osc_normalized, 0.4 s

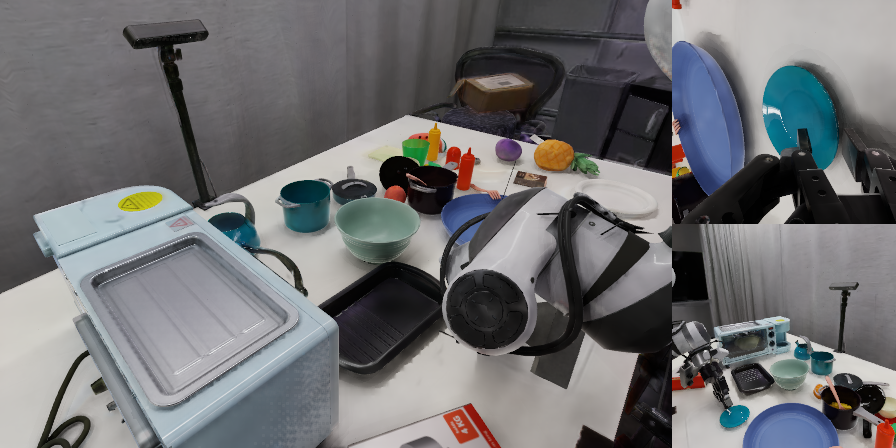R 433 50 24, 13 -75 -65, -11 64 -76, 30. Camera 312 577 498, 57 -62 -54, -74 -67 -1

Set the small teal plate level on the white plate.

[0.008, -0.063, 0.003, 0.000, 0.000, 0.000, 0.32]
